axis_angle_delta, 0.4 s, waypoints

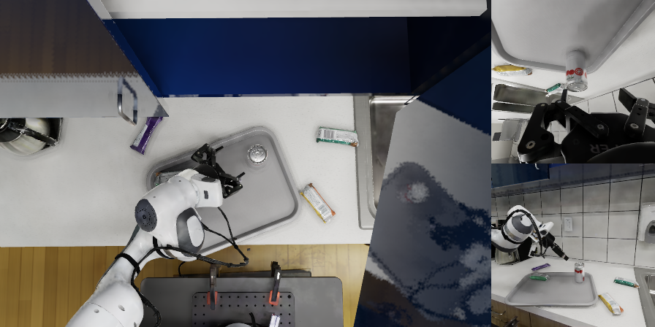R 524 15 151, 44 -53 -73, 78 63 1, 88. Camera 360 -14 1414, 12 -1 -99, 0 -100 1

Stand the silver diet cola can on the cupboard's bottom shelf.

position: -0.6 -2.4 -1.6; rotation: -0.53 -0.21 -0.82 4.2; gripper: 8.8
